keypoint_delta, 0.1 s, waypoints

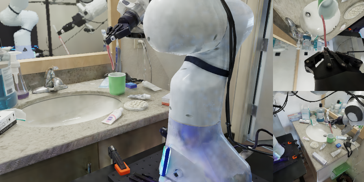R -117 95 969, -58 52 -62, 73 -1 -68, 6. Camera 327, 0 30 95, 100 0 0

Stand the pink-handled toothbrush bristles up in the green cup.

R513528492505501497496502505
